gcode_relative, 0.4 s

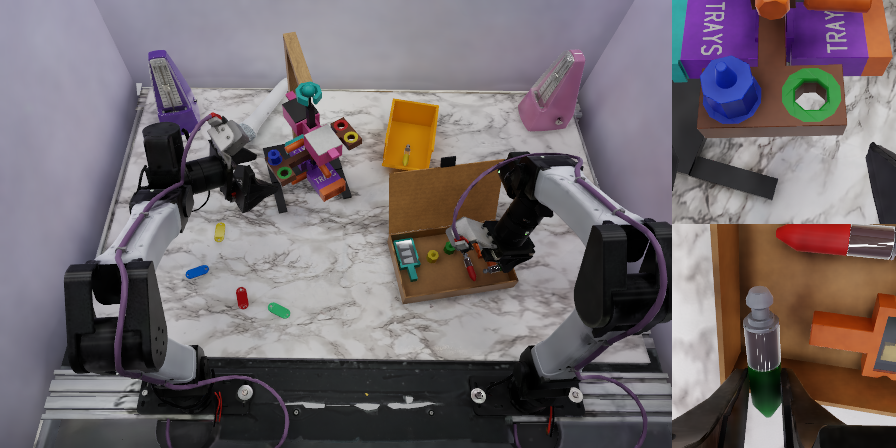R 239 -282 64, -22 21 -95, 96 23 -17, 13. L 372 191 185, 51 -82 -24, -85 -53 1, 83. Camera -175 60 936, 50 -1 -87, 0 -100 1

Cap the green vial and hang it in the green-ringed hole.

T1 G91 G1 X0.5 Y0.0 Z0.3 A0.0 B0.0 C0.0 S0.0
T2 G91 G1 X0.0 Y0.0 Z0.0 A0.0 B0.0 C0.0 S83.9
